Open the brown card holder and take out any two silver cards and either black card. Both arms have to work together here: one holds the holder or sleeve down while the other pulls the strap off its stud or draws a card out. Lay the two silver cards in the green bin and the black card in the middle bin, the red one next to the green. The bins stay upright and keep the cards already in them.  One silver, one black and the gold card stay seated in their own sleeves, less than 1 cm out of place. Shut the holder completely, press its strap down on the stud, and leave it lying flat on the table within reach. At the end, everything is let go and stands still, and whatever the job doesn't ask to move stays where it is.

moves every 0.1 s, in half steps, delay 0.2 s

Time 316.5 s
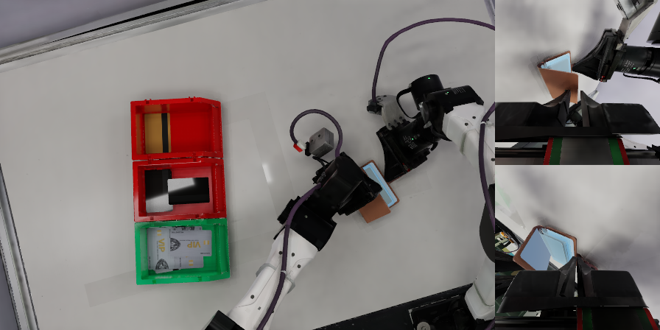C584 R574791271455584470572554543000 L564773263557573538561432540019

R512514501506494491500
R512514501505494491500
R512514503505496491500
R514486504504496493500 L500530500492500514500
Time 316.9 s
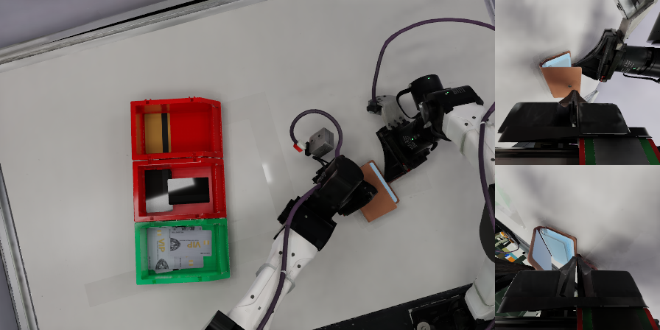C584 R574791271455584470572554543000 L564773263557573538561432540000

R515456504503496495500 L500558500483500526500
R527438514499494502525 L499568502484500527500
R535426522495494509525 L494562498490500520500
R534426520494496515520 L489544489496502515500
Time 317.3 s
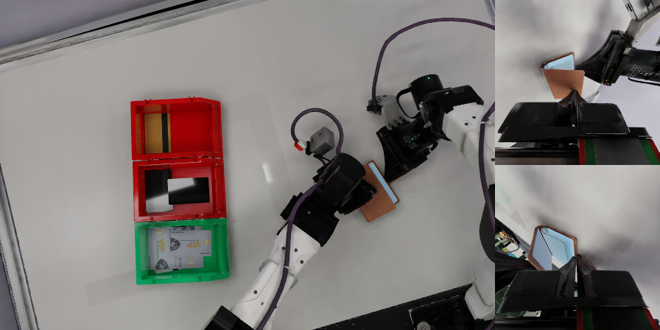C584 R574790271456585470573553543003 L565776264554577535563436543000

R538452512487498517527 L493522494502502509500
R531476494480496520525 L497516497502502507500
R521486493478496519518 L497518497502502507500
R514482495482496520500 L498516499504502507500
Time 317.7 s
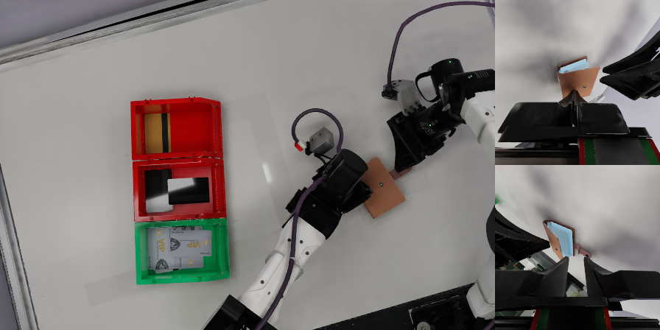C584 R580783277454584471571554545040 L564782263550581531566441547000

R511476499487498519500 L498518499504502507500
R508472500489498518500 L498518499504502507500
R503474497491500516500 L498518499505502505500
R498474493492500514500 L498522499505502505500
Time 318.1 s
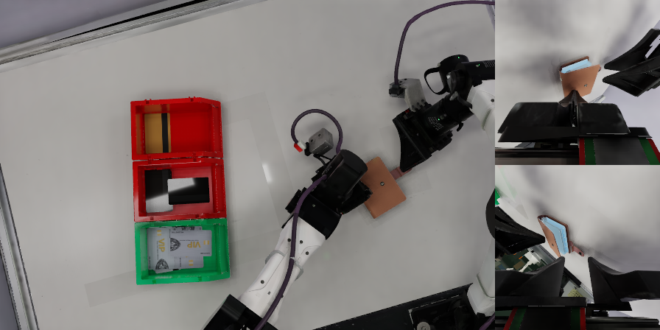C584 R584785278451580465567560543050 L563783263550581531566441547000

R494474490492500512500 L500526500505502505500
R492474490493502511500 L501522504505502503500
R494474492493502511500 L503518505505502503500
R494476492493502511500 L501516504505502505500
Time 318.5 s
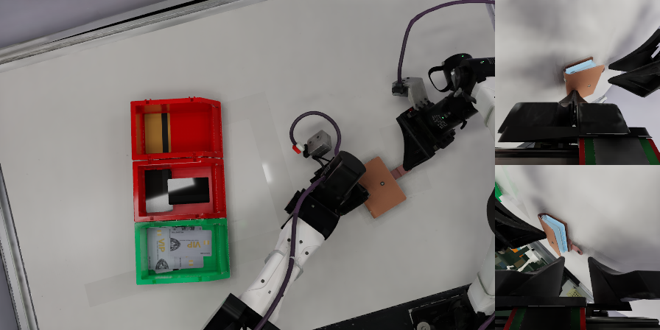C584 R585785278450579464566562543050 L563785263550581530566442547000

R495478495494502509500 L499514502505502505500
R495484495495502505500 L499514502505502505500
R497492495 L499514502505502505500
R499498496 L499514502505502505500
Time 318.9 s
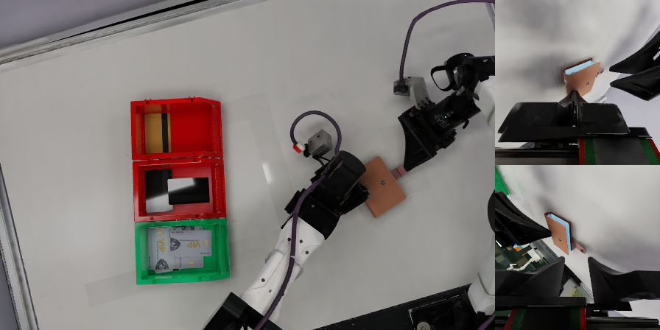C584 R584782278447576463564565542050 L563785263550581531566441547000

L499514502503500505500
L498514501
L498512499
L498512499
